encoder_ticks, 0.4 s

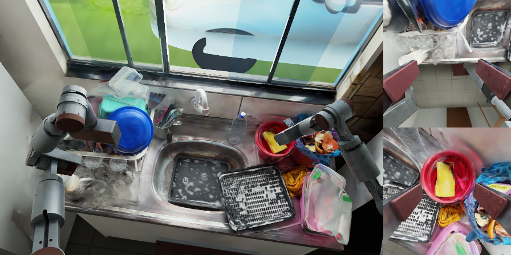R joints -20 66 42 -80 57 96 4, 638 -250 220, 33 15 -93, 58 -81 8, 76. L joints -156 -65 122 -116 -87 140 -76, 418 408 360, 0 0 -100, -2 -100 0, 84. Camera -7 43 1299, 50 7 -86, 14 -99 0
1821,2796,2520,1138,2698,3145,2090,76,278,1312,3440,732,1061,3642,1182,84

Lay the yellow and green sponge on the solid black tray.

1789,2854,2508,1258,2644,3050,2042,75,278,1312,3440,732,1061,3642,1182,84
